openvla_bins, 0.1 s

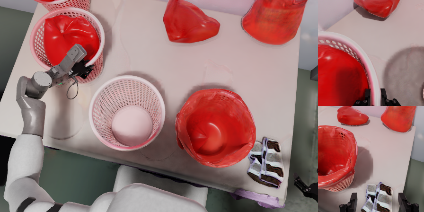R 470 216 924, -15 -59 79, 98 -17 6, 70. L -277 -166 1171, 49 -36 80, 64 77 -5, 17. Camera 1355, 0 -28 -96

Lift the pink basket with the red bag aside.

128 128 128 128 128 128 255 128 129 133 128 128 128 0
